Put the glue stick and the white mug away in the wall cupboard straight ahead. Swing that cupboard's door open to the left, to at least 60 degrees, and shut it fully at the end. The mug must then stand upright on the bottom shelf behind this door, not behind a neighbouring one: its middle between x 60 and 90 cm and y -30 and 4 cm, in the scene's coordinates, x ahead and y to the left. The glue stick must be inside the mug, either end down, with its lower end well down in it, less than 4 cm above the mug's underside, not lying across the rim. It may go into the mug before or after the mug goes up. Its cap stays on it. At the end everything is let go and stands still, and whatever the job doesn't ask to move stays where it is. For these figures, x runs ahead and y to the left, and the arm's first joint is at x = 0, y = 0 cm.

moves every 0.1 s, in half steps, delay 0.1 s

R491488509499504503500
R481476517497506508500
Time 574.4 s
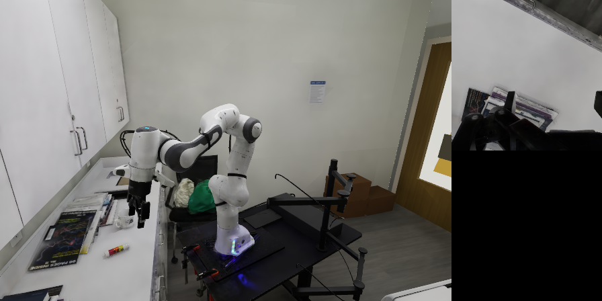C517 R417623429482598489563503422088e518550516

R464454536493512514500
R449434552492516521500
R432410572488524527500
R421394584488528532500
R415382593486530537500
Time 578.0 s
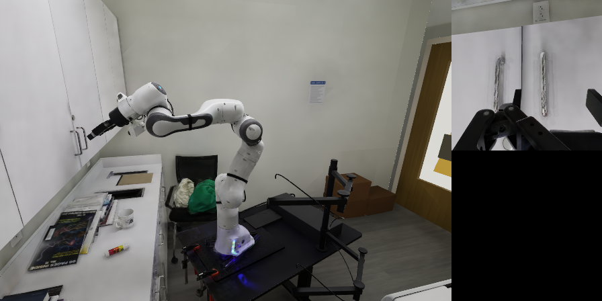C517 R360554483417555497502499400065e523551512

R437502502500498500472
R445506500502498499481
R456506500502498499491
R464506499
R471504500
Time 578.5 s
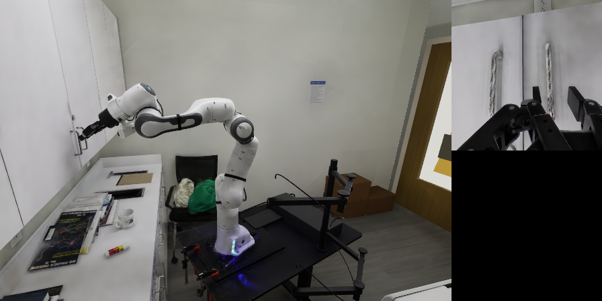C517 R350556483417556498502498400036e514549511

R480502500
R483502501
R485504500
R485506500
R483508501
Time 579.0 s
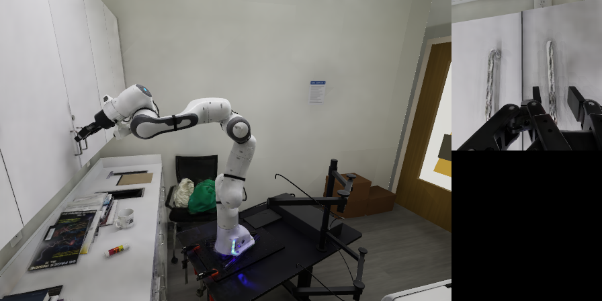C517 R347557483417556498501498400036e511549510

R487506501
R492502501
R496498500
hold
hold
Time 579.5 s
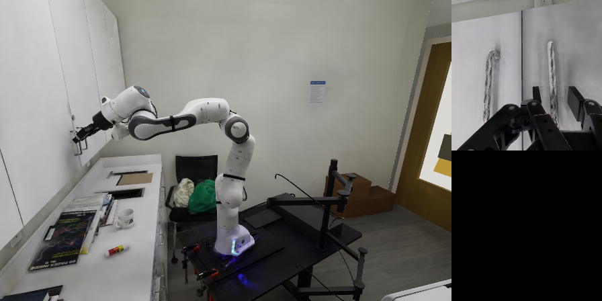C517 R345558483417556498501498400036e509548510

R500500500503496501464
R500500500503498501464
R500502500500498500467
R502502499500498500477
R501502497500498500486
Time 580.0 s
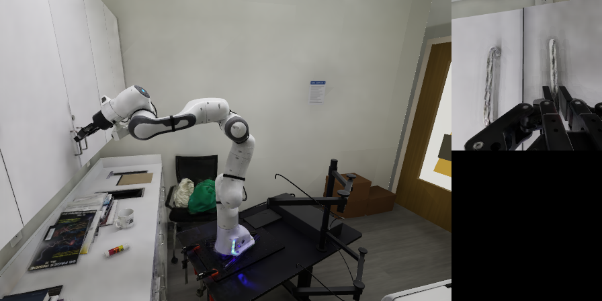C517 R345557483417555498502499400012e509548510

R502502499500498500491
R502502499500500500491
R502502499500500500491
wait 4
R518502501
R532502503
R560502506
R583502509500504500491
R615502507
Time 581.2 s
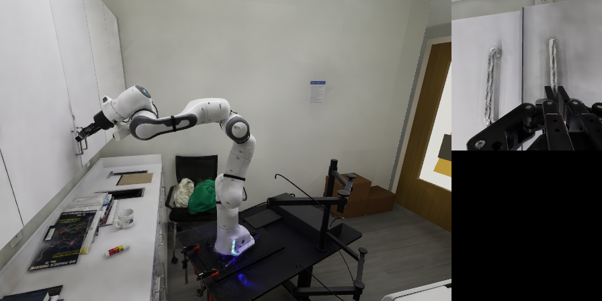C517 R346557483417555497503499400009e512549510

R637502507500508500491
R665502501499512498491
R684502494499514498491
R698502481500514500491
R704502470500514500491
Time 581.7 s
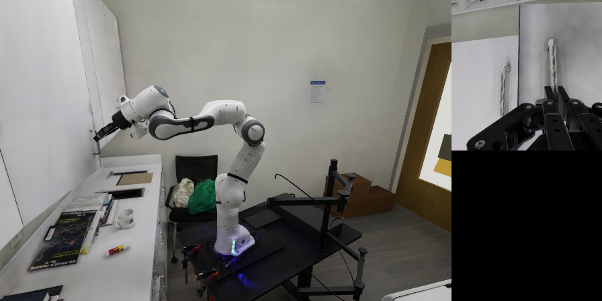C517 R370557484417556500499499400009e532555513

R702502457501516502491
R697502446499516503491
R688502435499516503491
R679502426499514503491
R672502414497514503491
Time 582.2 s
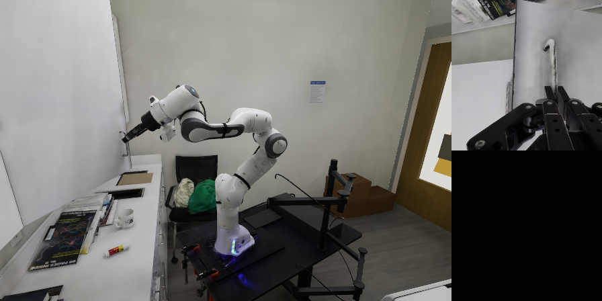C517 R403557475417556507492501400009e555568514

R664502407496514502491
R656502397496514502491
R648502390496514502491
R637502381497514499491
R629504376497514497491
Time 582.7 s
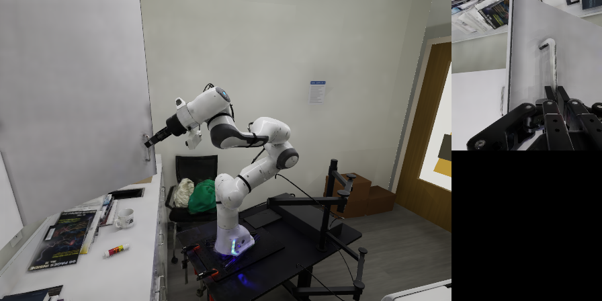C517 R428557459417554512487501401009e566579513

R614504374497516497491
R604504374497516497491
R586504385498518495491
R574504392498518495491
R559504408497516493491
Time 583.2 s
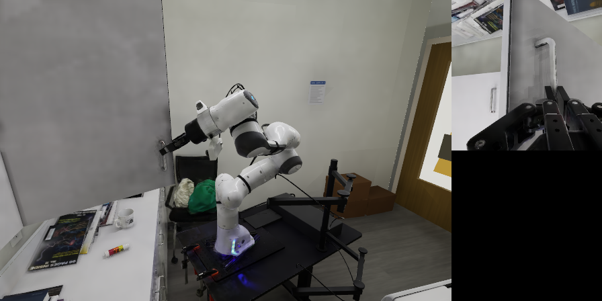C517 R447557436416552515483500402009e568581506

R551504418497514493491
R542504433497512493491
R536504442497510493491
R526504460497508493491
R521504473497508493491
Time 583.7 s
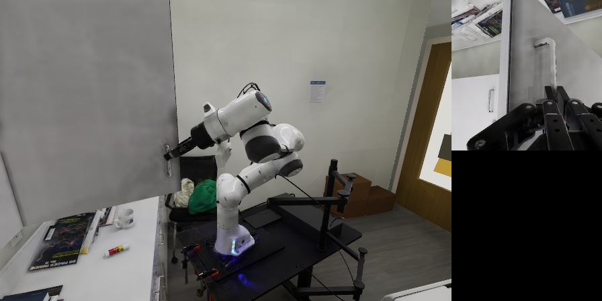C517 R453557423417552519478500402009e566580498

R517504484497506493491
R514504487498506495491
R513504490498506495491
R513504490498506495491
R514504492498506496491
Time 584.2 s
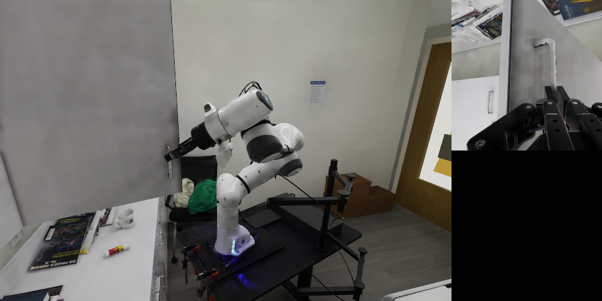C517 R454557422418553519477500403009e565579496

R511504495498504496491
R510504498
R508504503
R507504506
R507504506
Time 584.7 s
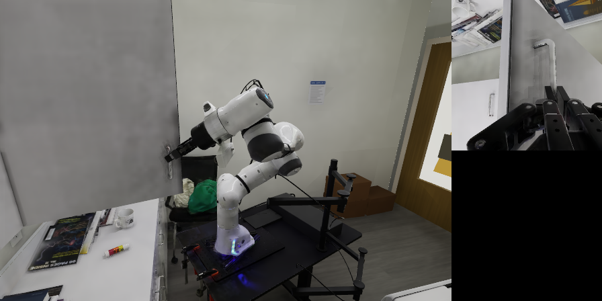C517 R455557420419555520476500403009e564577495

R507504506
R507504506
R507504506
R507504506
R507504506
R507504506
R507504506500502500519
R507504506500502500519
R507504506500502500519
R496502502499498503509
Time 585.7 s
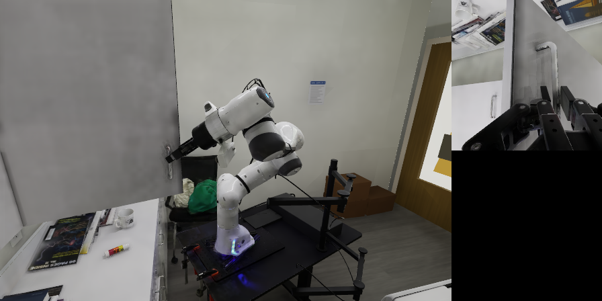C517 R456558420420556521475500403023e564577495

R490502502
R488502503
R488504503
R487502501
R490500502
